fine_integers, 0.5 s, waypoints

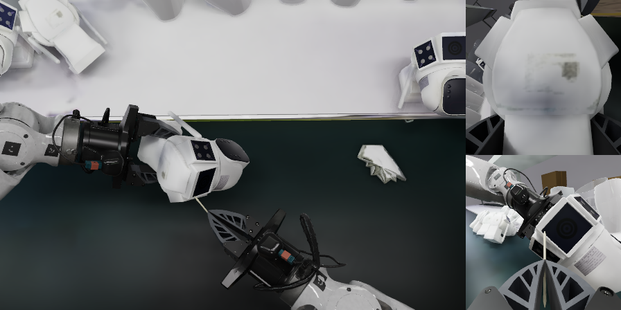R 258 33 150, 61 78 -13, 77 -63 -12, 1. L 372 103 134, 1 -90 -43, -73 29 -62, 65. Camera 144 1 836, 31 0 -95, 0 -100 0
25839,3274,15036,-18218,-7512,-15092,144,37204,10259,13360,9422,-21605,13604,6536

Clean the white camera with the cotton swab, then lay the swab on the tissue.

27149,2816,16159,-18120,-7531,-15196,0,37165,10253,13332,9417,-21605,13595,2484
